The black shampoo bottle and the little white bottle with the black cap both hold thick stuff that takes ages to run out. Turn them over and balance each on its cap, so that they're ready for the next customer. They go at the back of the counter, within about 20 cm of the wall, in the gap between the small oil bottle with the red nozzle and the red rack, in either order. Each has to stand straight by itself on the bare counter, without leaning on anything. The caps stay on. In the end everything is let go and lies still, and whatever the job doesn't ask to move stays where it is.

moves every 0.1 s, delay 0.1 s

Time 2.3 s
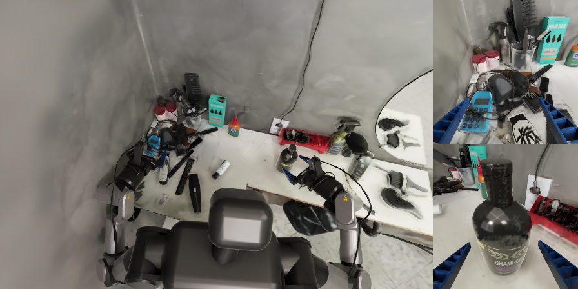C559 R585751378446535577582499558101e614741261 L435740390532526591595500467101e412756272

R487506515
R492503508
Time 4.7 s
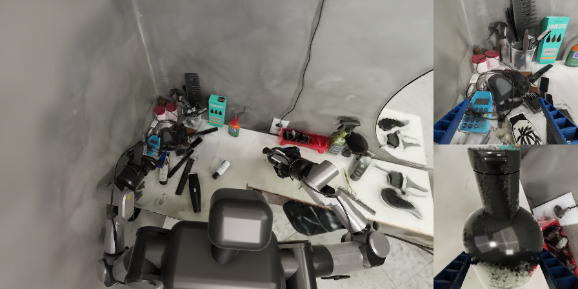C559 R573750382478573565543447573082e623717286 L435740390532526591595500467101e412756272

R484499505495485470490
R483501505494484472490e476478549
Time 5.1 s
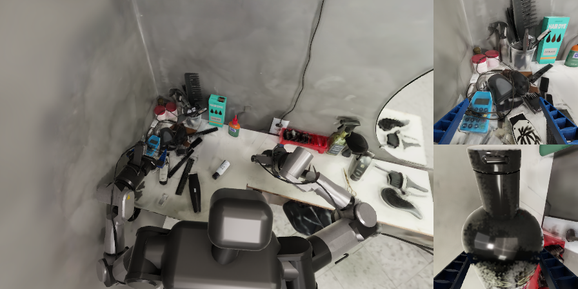C559 R567754382499585552503448585082e616708306 L435740390532526591595500467101e412756272

R488507505491485476490
R489508504490486479490
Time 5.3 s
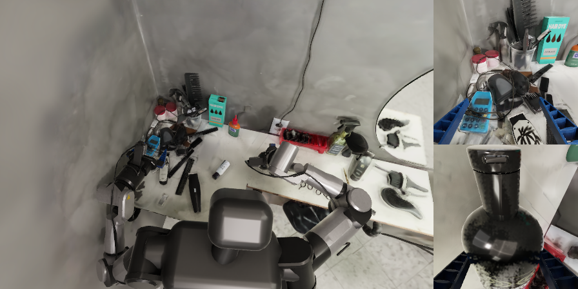C559 R565757382510589545485457589082e610700314 L435740390532526591595500467101e412756272

R493508504493490485490
R496507505497494491490
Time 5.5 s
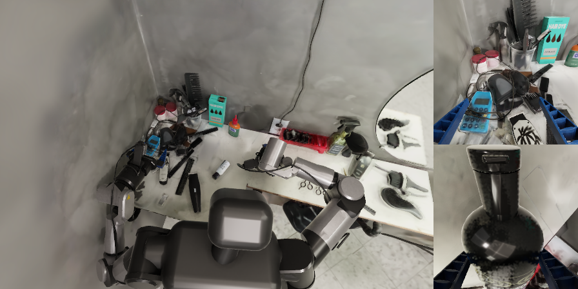C559 R563759382517591539471467590082e605695319 L435740390532526591595500467101e412756272

R499506503499497496490e491488505
R499503503e495486502
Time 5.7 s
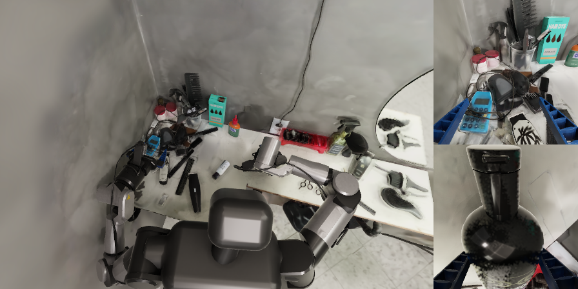C559 R562762382520591537466471590082e602693322 L435740390532526591595500467101e412756272

R502498503501501499518
R502497503501501499518
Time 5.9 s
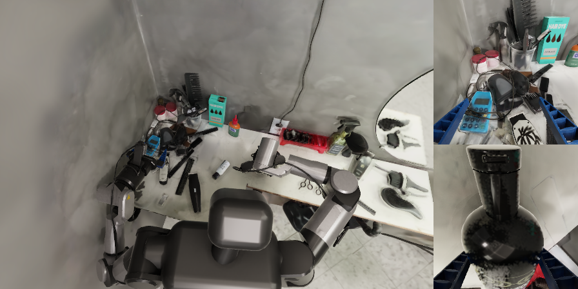C559 R562762382521591537466472590082e601691322 L435740390532526591595500467101e412756272

R501497502501500500515
hold
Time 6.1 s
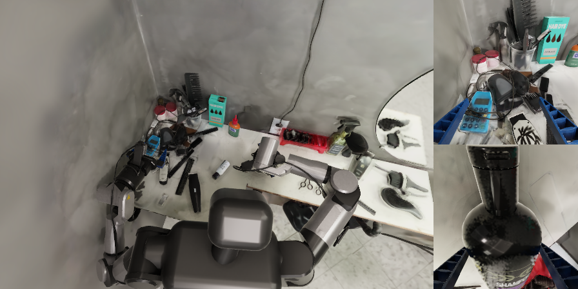C559 R562762383521590537466471590097e601690322 L435740390532526591595500467101e412756272

hold
hold
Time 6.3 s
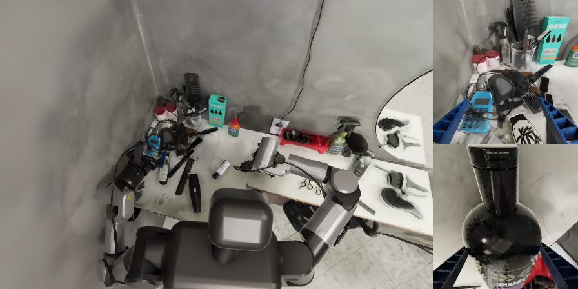C559 R562762383521590537466471589098e601690322 L435740390532526591595500467101e412756272

hold
R500500500499499503500
R499500500497498507500
R500501499494496514500
